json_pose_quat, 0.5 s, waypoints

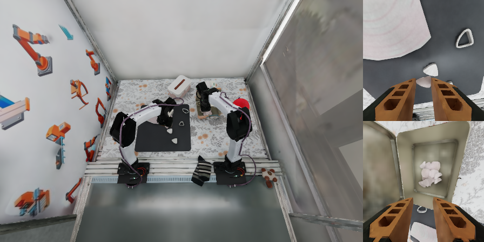R 402 -169 109, 34 -8 -94, -94 -9 -33, 34. L 276 101 67, 4 -2 -100, -26 -97 1, 26. Camera -177 -15 954, 48 1 -88, -1 -100 -2
{"right": {"position": [0.402, -0.169, 0.109], "rotation": [0.088, -0.722, 0.669, -0.154], "gripper": 0.034}, "left": {"position": [0.276, 0.101, 0.067], "rotation": [0.007, 0.991, -0.130, 0.019], "gripper": 0.026}}

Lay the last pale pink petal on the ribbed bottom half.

{"right": {"position": [0.374, -0.175, 0.133], "rotation": [0.069, -0.727, 0.666, -0.151]}, "left": {"position": [0.266, 0.085, 0.065], "rotation": [-0.003, 1.000, -0.012, -0.003], "gripper": 0.023}}
